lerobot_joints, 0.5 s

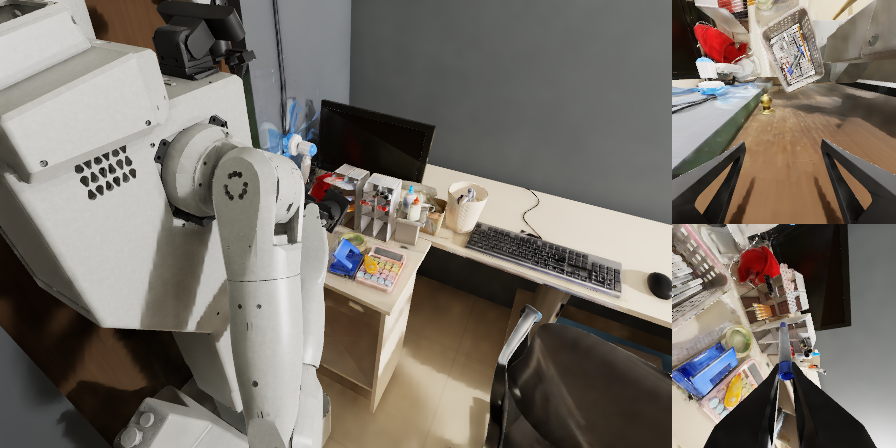R joints 33 -21 11 150 70 -31 43, 370 -167 227, 90 11 -43, 44 -30 85, 15. L joints 2 190 -5 -125 97 -10 58, 393 213 489, -1 -3 -100, -100 1 1, 89. Camera -375 -568 832, 68 38 -62, 49 -87 0
{"right_j1.pos": 32.5, "right_j2.pos": -20.7, "right_j3.pos": 10.7, "right_j4.pos": 149.7, "right_j5.pos": 70.1, "right_j6.pos": -31.2, "right_j7.pos": 42.7, "right_grip.pos": 16, "left_j1.pos": 1.9, "left_j2.pos": 190.3, "left_j3.pos": -4.9, "left_j4.pos": -125.3, "left_j5.pos": 96.8, "left_j6.pos": -10.4, "left_j7.pos": 57.9, "left_grip.pos": 99}

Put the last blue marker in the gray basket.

{"right_j1.pos": 37.2, "right_j2.pos": -14.4, "right_j3.pos": 9.7, "right_j4.pos": 149.7, "right_j5.pos": 53.5, "right_j6.pos": -29.3, "right_j7.pos": 43.6, "right_grip.pos": 0, "left_j1.pos": 1.9, "left_j2.pos": 190.3, "left_j3.pos": -4.9, "left_j4.pos": -125.3, "left_j5.pos": 96.8, "left_j6.pos": -10.4, "left_j7.pos": 57.9, "left_grip.pos": 99}
